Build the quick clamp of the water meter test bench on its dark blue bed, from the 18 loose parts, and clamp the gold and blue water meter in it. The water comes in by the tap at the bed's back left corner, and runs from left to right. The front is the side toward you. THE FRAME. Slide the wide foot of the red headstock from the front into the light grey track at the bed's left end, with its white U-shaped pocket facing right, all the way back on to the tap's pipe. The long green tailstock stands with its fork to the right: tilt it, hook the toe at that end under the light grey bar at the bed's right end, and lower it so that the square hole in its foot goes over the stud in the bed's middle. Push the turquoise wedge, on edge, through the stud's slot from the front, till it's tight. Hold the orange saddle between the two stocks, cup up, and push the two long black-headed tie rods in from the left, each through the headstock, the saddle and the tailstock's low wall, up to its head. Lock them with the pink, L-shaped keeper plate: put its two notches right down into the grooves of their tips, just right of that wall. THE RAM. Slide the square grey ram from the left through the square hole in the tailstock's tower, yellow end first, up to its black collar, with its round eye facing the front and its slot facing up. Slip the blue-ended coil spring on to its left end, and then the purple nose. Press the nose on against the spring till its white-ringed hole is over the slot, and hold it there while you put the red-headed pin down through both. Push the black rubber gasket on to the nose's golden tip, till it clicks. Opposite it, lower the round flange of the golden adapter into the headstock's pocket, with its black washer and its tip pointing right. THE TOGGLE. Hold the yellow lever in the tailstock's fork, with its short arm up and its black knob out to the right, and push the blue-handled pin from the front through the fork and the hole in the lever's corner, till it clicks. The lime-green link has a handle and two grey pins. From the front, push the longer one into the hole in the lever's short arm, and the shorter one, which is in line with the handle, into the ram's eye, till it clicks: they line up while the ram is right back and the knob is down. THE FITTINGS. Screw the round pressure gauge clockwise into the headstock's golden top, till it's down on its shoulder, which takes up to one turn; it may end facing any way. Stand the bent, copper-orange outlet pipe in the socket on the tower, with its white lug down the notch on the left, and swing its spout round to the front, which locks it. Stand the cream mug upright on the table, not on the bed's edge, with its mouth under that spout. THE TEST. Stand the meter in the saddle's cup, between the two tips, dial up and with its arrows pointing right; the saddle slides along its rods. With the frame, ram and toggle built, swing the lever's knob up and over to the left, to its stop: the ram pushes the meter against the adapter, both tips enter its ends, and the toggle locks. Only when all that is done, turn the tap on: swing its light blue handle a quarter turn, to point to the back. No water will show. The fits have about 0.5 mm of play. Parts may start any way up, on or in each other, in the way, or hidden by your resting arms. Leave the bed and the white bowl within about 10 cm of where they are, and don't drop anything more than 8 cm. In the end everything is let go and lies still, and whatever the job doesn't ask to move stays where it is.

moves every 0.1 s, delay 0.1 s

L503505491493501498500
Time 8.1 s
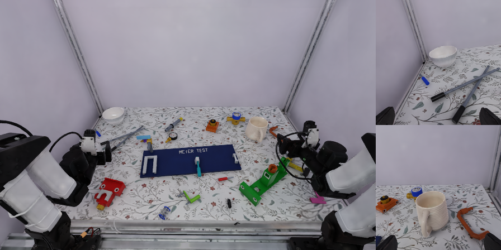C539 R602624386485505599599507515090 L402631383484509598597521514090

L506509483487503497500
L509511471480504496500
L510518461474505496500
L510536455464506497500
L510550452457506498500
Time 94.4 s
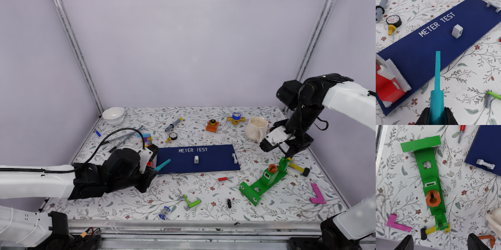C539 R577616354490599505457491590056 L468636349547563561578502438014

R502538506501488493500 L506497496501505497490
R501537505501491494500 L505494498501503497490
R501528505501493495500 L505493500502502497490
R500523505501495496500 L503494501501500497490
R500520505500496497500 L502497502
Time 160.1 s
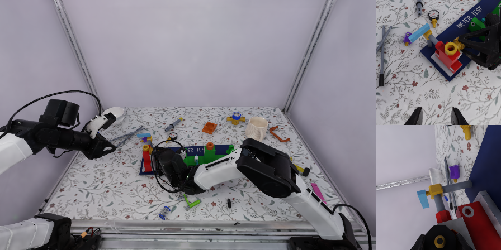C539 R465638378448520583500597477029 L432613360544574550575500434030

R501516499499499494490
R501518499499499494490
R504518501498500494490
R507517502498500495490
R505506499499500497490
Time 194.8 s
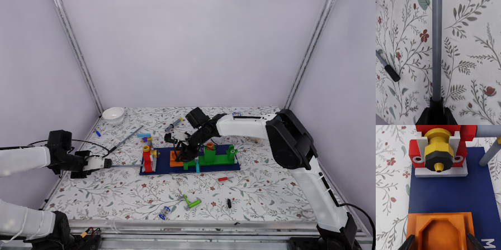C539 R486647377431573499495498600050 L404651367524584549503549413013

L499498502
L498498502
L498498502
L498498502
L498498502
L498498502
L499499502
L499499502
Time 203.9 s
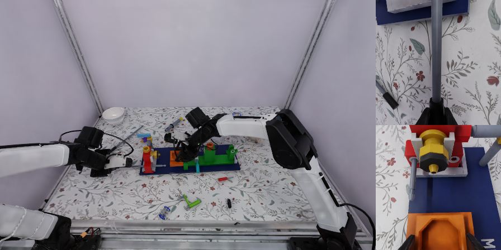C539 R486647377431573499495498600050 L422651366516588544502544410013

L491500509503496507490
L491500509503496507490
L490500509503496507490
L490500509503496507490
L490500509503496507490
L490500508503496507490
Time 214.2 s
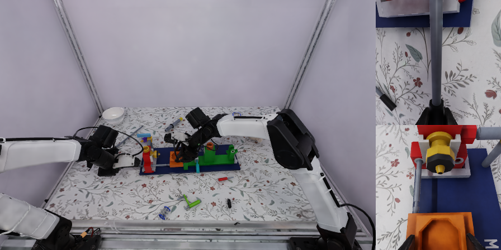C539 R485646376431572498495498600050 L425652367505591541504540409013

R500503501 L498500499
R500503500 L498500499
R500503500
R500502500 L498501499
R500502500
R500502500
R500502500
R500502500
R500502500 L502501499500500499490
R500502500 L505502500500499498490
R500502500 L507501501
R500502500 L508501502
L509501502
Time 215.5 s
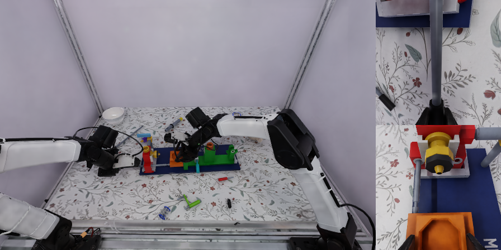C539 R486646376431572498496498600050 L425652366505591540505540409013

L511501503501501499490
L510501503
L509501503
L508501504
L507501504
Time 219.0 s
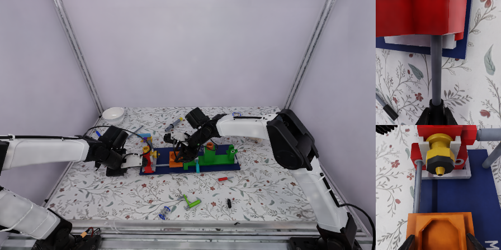C539 R485646376431572498495498600050 L433652367506591541504541409013

L500499499
L501499499
hold
R502500501 L498499499
R502500502 L497498499500499502490
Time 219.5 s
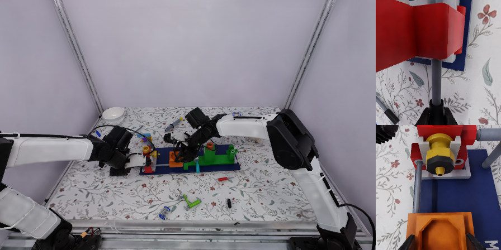C539 R485646376431572498495498600050 L436652367506591541504541409013

R502500502 L496499499
R502500502 L495499499
R502501502 L494499499
R502501502 L494499499
R502501502 L494499499
R502501502 L494499499
R502501502 L494499499
R502501502 L494499499
R502501501 L494499499
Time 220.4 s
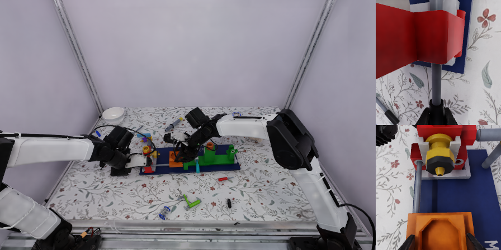C539 R485646376431572498495498600050 L437652367506591542505541409013

R502501501 L494499499
R502501501 L495499499
R502500501 L495499499
R502500501 L496499499
L497499499
L497499499
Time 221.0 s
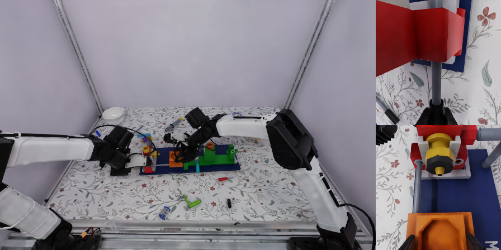C539 R485646376431572498495499600050 L437652367506591541504541409013

L497500499
L497500499
L498500499
L498500499
L499500499
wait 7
R501500502501501500490 L500500501
R500500504 L501499504501501500490
R500500506 L501499505
R501499508502502500490 L501498507502500500490
R501499509 L501498508
R501499511502502500490 L501498510
R501499513503503500490 L501497511503500499490
R501498514503503500490 L502497512503500499490
R502498516504503500490 L502497514503500499490
R502498517504504500490 L502497515503500499490
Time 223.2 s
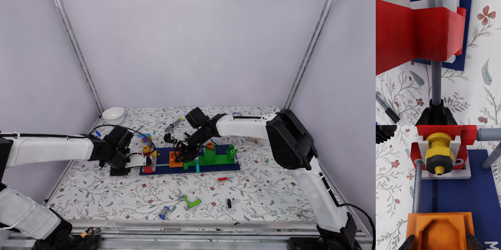C539 R485646376431572497494499600050 L436651367505591541504541409012

R502498517504504500490 L502497515503500499490
R502497516504503500490 L502497514504500499490
R501497516504503500490 L502497513504500499490
R501497515504503500490 L502497513504500499490
R501497515504503500490 L502497513503500499490
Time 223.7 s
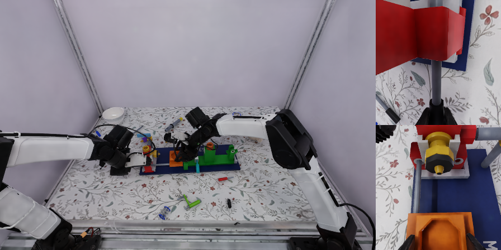C539 R485646377431572497495499600050 L436651368505591542505541409012

R501497513504503500490 L502497511503500499490
R501498509504503500490 L503497507
R500497509504503500490 L502497507503500499490
R500497509504502500490 L502497507503500499490
R500498509504502500490 L502497507503500500490
R500498508503502500490 L502497507503500500490
R500497508503502500490 L502497507503500500490
R500497508503502500490 L502497507503500499490
R500498508503502500490 L502497506503500499490
R500498508503502500490 L502497506503500499490
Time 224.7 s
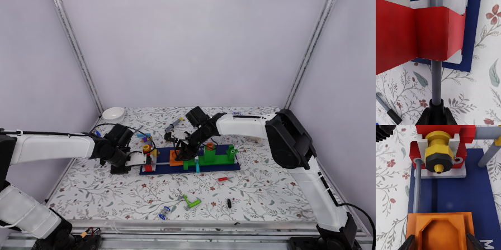C539 R485646378431572498495498600050 L436652369505591541504541409012

R500498507503502500490 L502497505503500500490
R500498507503502500490 L502497505503500500490
R500498506503502500490 L502497505503500500490
R500498506 L502497505
R500498506502502500490 L502497505
R500498506 L502497504
R500498505 L502497503
R500498504 L502498502
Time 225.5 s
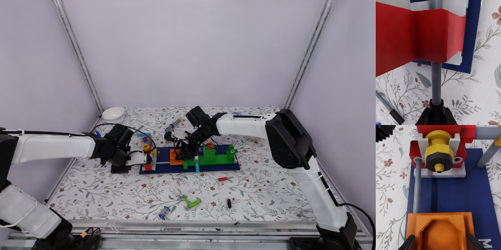C539 R485646379431572500496497600050 L436651370505590543504543410013

R500498502 L502498500
L502498497
R500498499 L502498496
R500498498 L502499495
R500498498 L502499495
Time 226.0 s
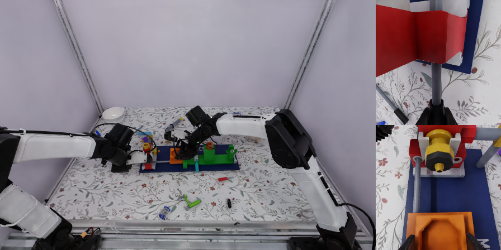C539 R485646381431572502496494600050 L436651372504589545503545411013

R500498498 L502499495498500498490
R500498498 L502499495498500498490
R500498498 L501499495
R500498498 L501499496
R500498498 L500499496
R500500497 L503500498499501499490
R499501496497501499490 L504500501500503499490
R499501496497501499490 L505500502500503499490
R498501496496501499490 L505501503500503499490
R497501495496502499490 L506501503500504499490
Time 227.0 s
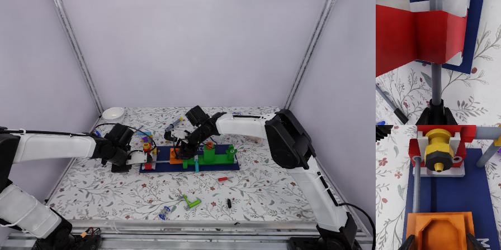C539 R485646381432573501497495600050 L436651372504589545504545411013

R497501495496502499490 L506501503500504499490
R497500495496502499490 L506501503500504499490
R497500495497501500490 L507501503500504499490
R497500496497501500490 L506501503500504499490
R497500496 L506501503500504499490
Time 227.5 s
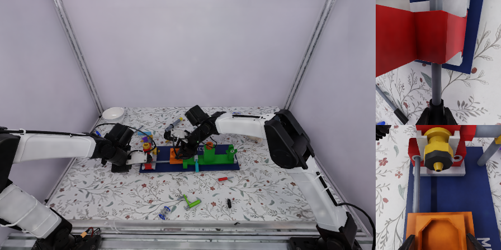C539 R485646381432574501497497600050 L436651372504589545503545411013

R497500496 L506501503500503499490
R497500496 L506501503501503499490
R497500496 L506501502501503499490
R497500496 L506501502
R497500496 L505501502
R497500496 L505501502
R497500496 L505501502
R497500497 L505501501
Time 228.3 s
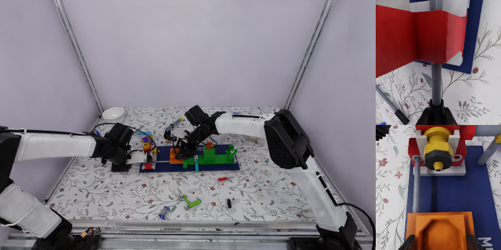C539 R485646381433574500498498600050 L436651372505589545502545411012

R498500497 L506501501
R498500497 L506501501
R498499497 L506501501
R498500497 L506501501
R498499498 L506501501
R498499498 L506501501
R498499498 L506501501
R498499498 L506501501
R498499498 L506501501
R498499498 L506501501
R498499498 L506501501
R498499498 L506501501
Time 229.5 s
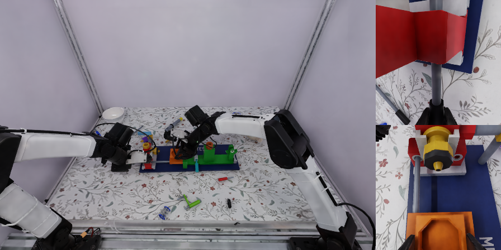C539 R485646380433574500499499600050 L436651372505589545501545411012

R499499499 L506501501
R499499499 L506501501
R499499499 L506501501
R499499499 L508500501501502497490
L509500502501502496490
L512500502501502496490
L515500502501502496490
L515500502501502496490
L518500502501502496490
L521500503501502496490
L522500503501502496490
L524500502502502496490
L525499502503503495490
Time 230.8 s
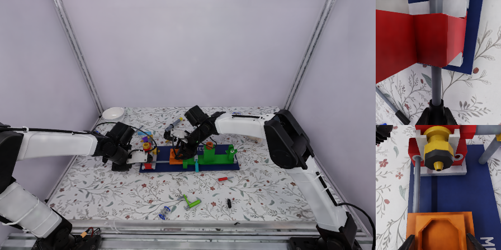C539 R485646380433574500499499600050 L436651372504590543501543410012

L524499502503503495490
L523500502502503494490
L523499502502503494490
L522499502502503494490
L521499502502503494490
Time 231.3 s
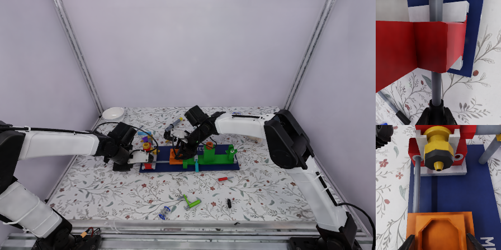C539 R485646380433574500499499600050 L437651372503590544501544410012

L519499502502503494490
L516499502502502495490
L513499501502502495490
L513499501502502495490
L511499502502502496490
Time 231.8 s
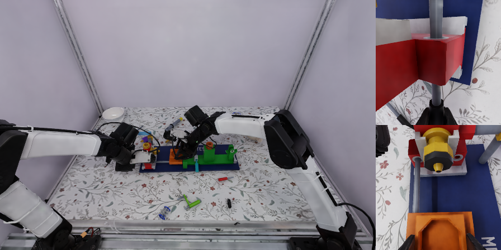C539 R485646380433574500501500600050 L439651373504590544501544410012

L511499502502502496490
L511499502501502496490
L510499502501502496490
L509499502501502496490
L506499502501502497490
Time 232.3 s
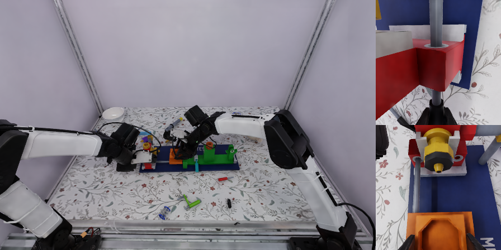C539 R485646380433574500499499600050 L441651373505589545501545411012

L505499501501502497490
L504499502
L503499502
L501499501
L500500501
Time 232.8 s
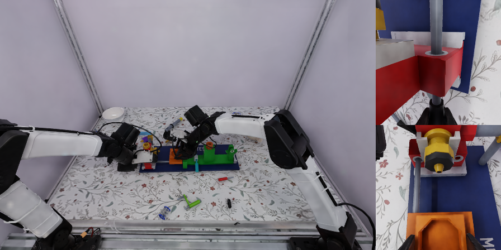C539 R485646380433574500499499600050 L442651373508589545501545411012

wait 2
L504499502501501499490
L508499502501501497490
L511499502
L513499502
L516499502
L517499502
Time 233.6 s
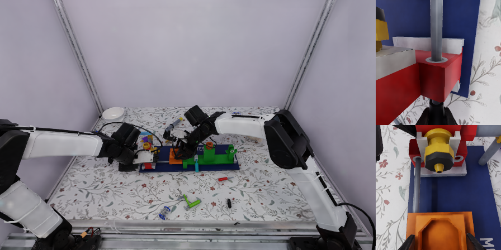C539 R485646380433574501499498600050 L444651373511589545501545411013

L514499502
L510498502499500501490
L513497502499500500490
L515497503500501498490
L515497503
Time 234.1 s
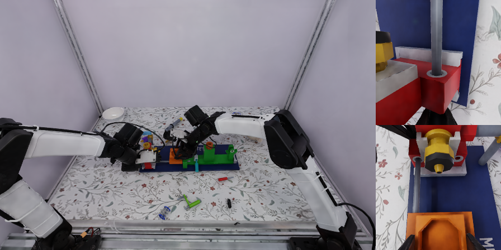C539 R485646380433574501499498600050 L447651373512588545501545411012

L517496503501502497490
L519495503501502497490
L519495503501502497490
L519495503501502497490
L519495503501502497490
L519495503501502497490
L519495503501502497490
L519495503501502497490
L519495503501502497490
L519495503501502496490
L519495503501502496490
L519495503501502497490
L519495503501502497490
L519495503501502497490
L519495503501502496490
L509498501500501498490
L498501499500500500490
L499501499500500500514
L499501499500500500512
L499501499500500500511
R500501498 L493503499499496501500
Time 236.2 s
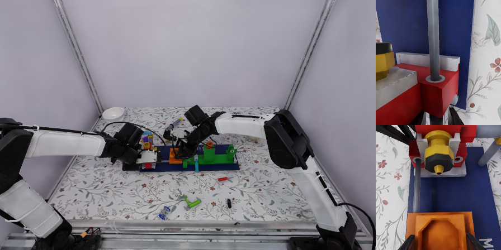C539 R485646381432574501499498600050 L448651373515588545498545411023

R500501498 L493503499499495501500
R500501498 L493503499499495501500
R500501498 L490497494498494502500
R500501498 L487492488497494503500
R500501498 L486484484497494503500
R500501498 L483477481497493503500
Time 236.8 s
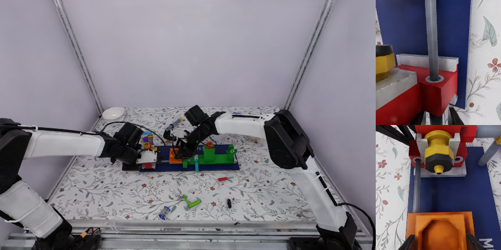C539 R485646381432574501499498600050 L449650372517588545497546411023

L481477479496493504500
L479481478494491505500
L460492481489484509500
L445504480482479512500
L431517485476472512500
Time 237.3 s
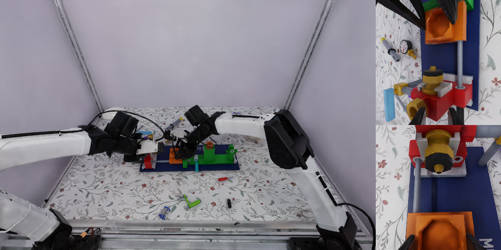C539 R485646381432574501499498600050 L458631372534578552499556417023

L430527484475473514500
L436534479476476516500
L446540472477481517500
L441537477475477515500
L431535487473470512500
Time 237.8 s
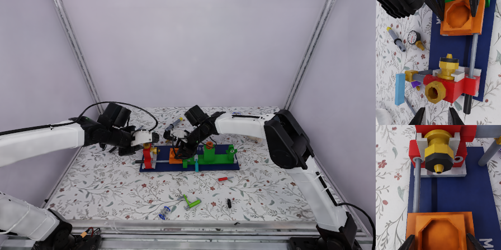C539 R485646381432574501499498600050 L453627375533579551509552415023

L432535488474471512500
L439540481475475514500
L450545470475481516500
L444545474472477513500
L444544475472477514514
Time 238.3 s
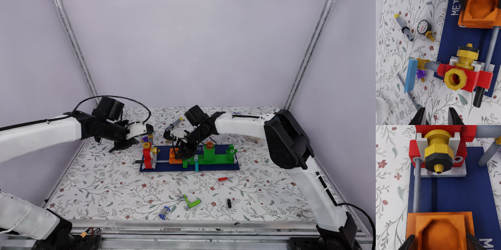C539 R485646381432574501499498600050 L447625380532579553520549415023

L445544475473477514514
L440544479471474512509
L444544475472476512500
L445543474473477513500
L441544476471474511500
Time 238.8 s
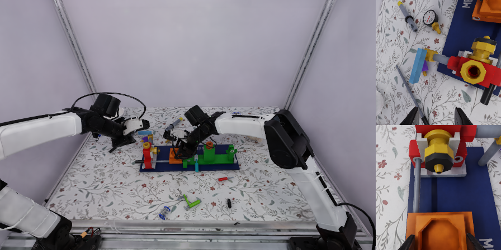C539 R485646381432574501499498600050 L442626385530580551530543415037

L447543472471477511500
L447543472472477512500
L443546474470474510500
L448544470470477510500
L449544470471478511500
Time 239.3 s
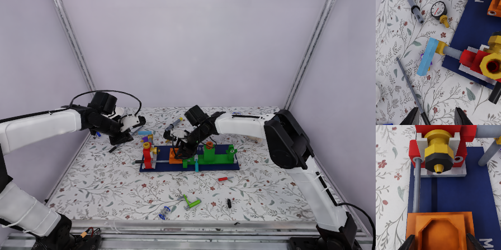C539 R485646381432574501499498600050 L437626389528581551539539416037

L444545472469474509500
L449544468470477510500
L450543468470478510500
L456543461471481511500
L451544467469477508500
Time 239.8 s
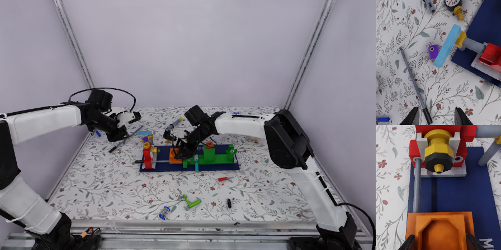C539 R485646381432574501499498600050 L433628393527583550547534418037

L451544467470477509500
L451544466470478510500
L457543459471481511500
L451544466469477508500
L452543466469477508500
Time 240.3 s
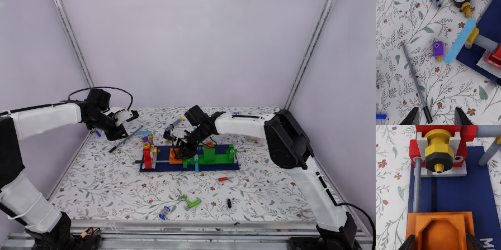C539 R485646381433574501499498600050 L430629395526584548552530420037

L453543465469478508500
L458543457470481509500
L454545463468477507500
L453545464469477507500
L454544463469478508500
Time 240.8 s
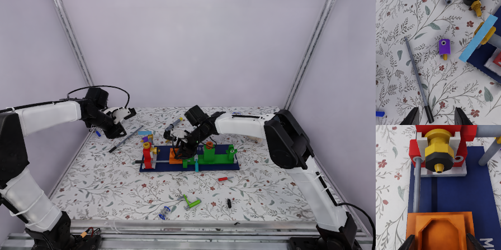C539 R485646381433574501499498600050 L426630399525584548559525423037

L459543456470481509500
L455544463468477506500
L455544463468478506500
L456544462469479507500
L461543454469482508500
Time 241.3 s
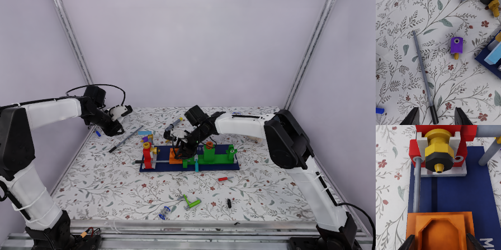C539 R485646381433574501499498600050 L422631403524585547566521428037

L459545458468480506500
L460544458469480506500
L460544458469480507500
L463543453470482508500
L461543458469480506500
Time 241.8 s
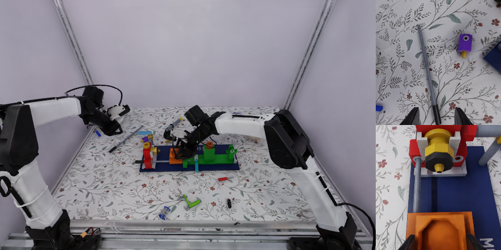C539 R485646381433574501499498600050 L419633405524586546569518430037

L457546462468479506500
L458545461468479506500
L461545455469481507500
L466541449469483507500
L465543453470482506500
